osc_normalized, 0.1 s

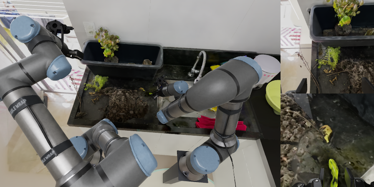R 465 -69 29, 34 46 -82, 80 -61 0, 37. L 372 359 443, 50 2 -86, -2 -100 -3, 87. Camera -159 -3 993, 54 3 -84, 7 -100 1

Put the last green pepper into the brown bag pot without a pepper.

[0.003, 0.002, -0.008, 0.000, 0.000, 0.000, 0.39, 0.000, 0.000, 0.000, 0.000, 0.000, 0.000, -1.00]
